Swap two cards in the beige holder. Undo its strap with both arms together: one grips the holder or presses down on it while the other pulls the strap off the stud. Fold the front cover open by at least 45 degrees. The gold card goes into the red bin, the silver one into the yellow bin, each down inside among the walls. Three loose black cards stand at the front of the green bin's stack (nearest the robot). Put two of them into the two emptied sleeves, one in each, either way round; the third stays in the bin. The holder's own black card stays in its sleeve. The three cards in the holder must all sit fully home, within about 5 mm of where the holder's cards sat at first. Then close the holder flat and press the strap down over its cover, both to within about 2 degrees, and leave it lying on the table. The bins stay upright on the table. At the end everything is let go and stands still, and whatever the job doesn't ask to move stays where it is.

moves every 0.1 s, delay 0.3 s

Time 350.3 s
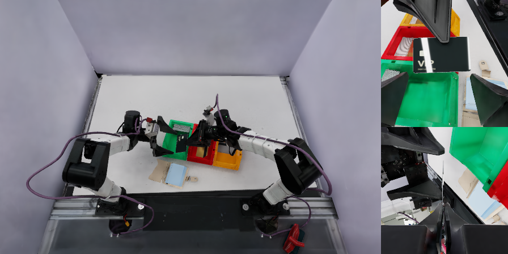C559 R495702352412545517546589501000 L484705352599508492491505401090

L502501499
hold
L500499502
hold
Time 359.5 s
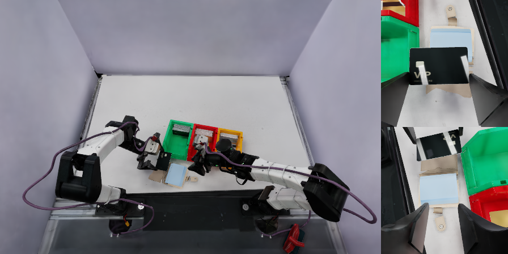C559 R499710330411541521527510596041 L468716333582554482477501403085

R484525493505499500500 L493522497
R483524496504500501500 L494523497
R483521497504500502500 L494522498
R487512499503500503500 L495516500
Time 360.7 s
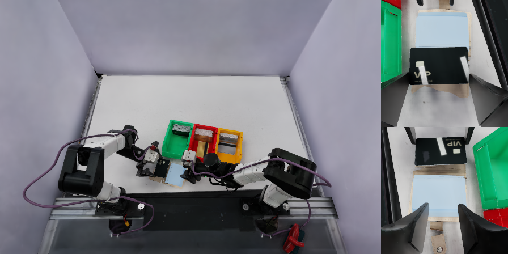C559 R490725327411541522524499597041 L465727331582554482477502403085

R492506495 L495509496497499501500
R493503496 L496508497497499501500
R494500496 L496506497497500501500
R495497496 L497505497497500501500
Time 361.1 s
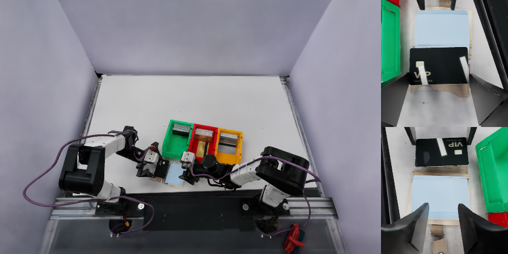C559 R489728327411541522524499597041 L465728331582554482477503403085

R495497496 L497505497497500501500
R496498496 L497504497497499501500
R496499496 L497503497497499501500
R496499496 L498502498
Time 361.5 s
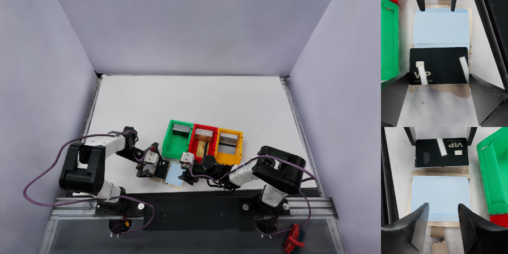C559 R488729327411540522524499597041 L465729331582555482477503403085

R497500498 L499501498
L499501498
L499500498
L500499498
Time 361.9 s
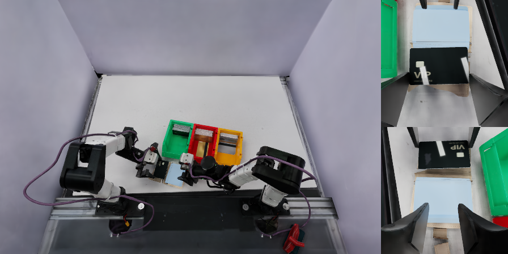C559 R487729326411539522523499597041 L464730331582555482477501403085

L500499498
L500499498
L500499498
hold
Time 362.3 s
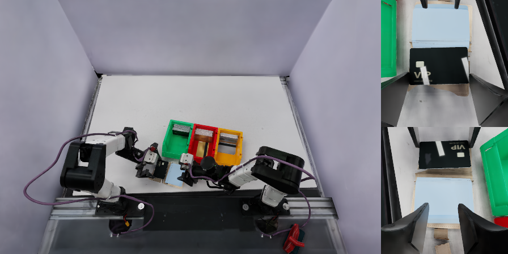C559 R487729326411539522523499597041 L464730331581555482478501403085

hold
hold
hold
hold
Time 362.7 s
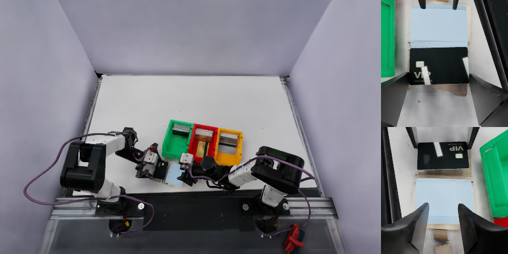C559 R487729326411539522523499597041 L464730330581555481478500403085

R501504499 L503502500
R501508499 L504505500
R502508499 L505505500
R502508499 L506506502502500501500
R502506498 L508507503
R503505498 L507506503
R504507498 L505505505
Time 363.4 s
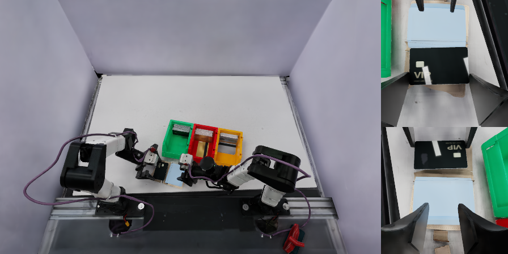C559 R486730326411539522523499597041 L464731329581555481478499403085

R505508497 L504503506
R505511497 L505504505
R506513497 L505504504
R506510497 L505503503
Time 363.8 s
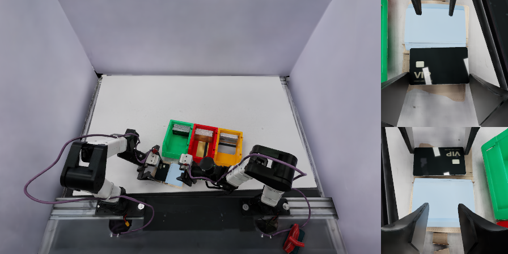C559 R486731327410538522524499597041 L465732329581555481478499403085

R507509496 L504502504
R509509496 L503502504
R509509495 L503501504
R509509495 L503501504
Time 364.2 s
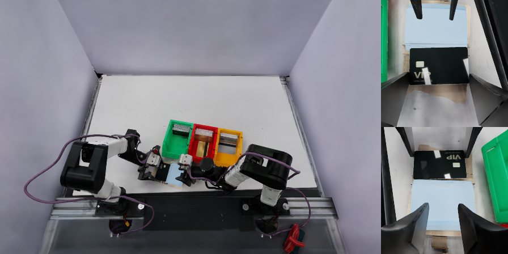C559 R485732327410537522524499597041 L466733329581556481478499403085

R509509495499499497500 L502501503
R508509496499499497500 L501501502
R507509497499500497500
R506509497498500497500
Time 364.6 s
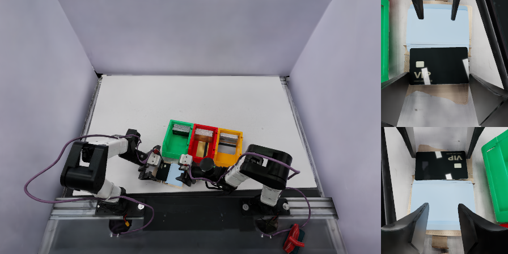C559 R485732327410536523524499597041 L467733330581556481478500403085

R505509497498500497500
R505509498498500497500
R504508498498500497500
R504508498498499496500
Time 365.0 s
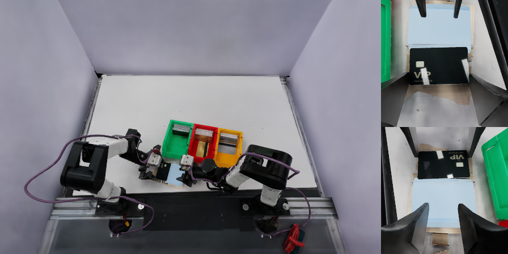C559 R486732326409536523524499597041 L467733330581556482478501402085

R504508498498500496500
R504508498499500497500
R504508499499500497500
R504508499499500497500
R504507498499500497500
R504507499499500497500 L501501499500501500500
R503507499499500497500 L501501499
R503506499 L502502499500502500500
R503506499 L502503499
R503506499 L501502499
R503506499 L501501501
R503505499
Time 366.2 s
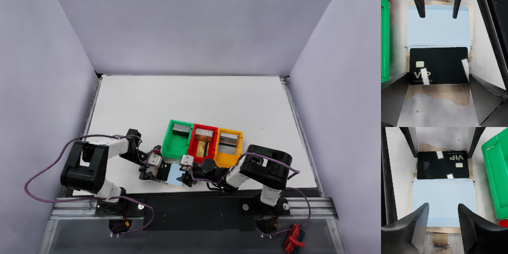C559 R486732326409536523524499597041 L467734330581556481477500403085

R503506499
R503506499
R503506499
R503506499
R503506499
